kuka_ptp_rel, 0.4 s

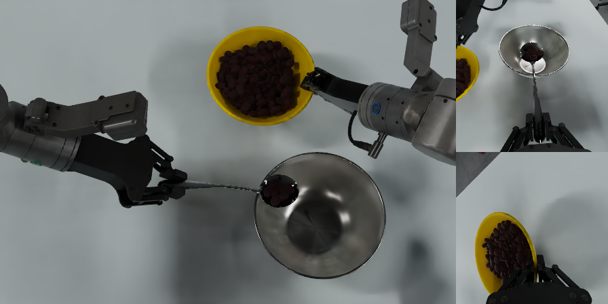R joints 44 39 -70 -72 120 20 -17, 563 -133 72, 55 47 -69, -16 -75 -64, 5. L joints -48 39 71 -69 -36 2 -63, 410 42 104, -13 -83 -55, -99 8 11, 14. Camera 122 -16 895, 39 0 -92, -1 -100 0

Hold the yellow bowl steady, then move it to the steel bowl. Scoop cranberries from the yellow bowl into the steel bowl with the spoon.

R: PTP_REL {A1 -3.07, A2 4.48, A3 2.54, A4 -2.14, A5 3.53, A6 -5.36, A7 -2.10}
R: GRIP(0.0)
L: PTP_REL {A1 -0.23, A2 -1.70, A3 0.60, A4 -1.62, A5 0.98, A6 1.86, A7 2.08}
L: GRIP(0.0)
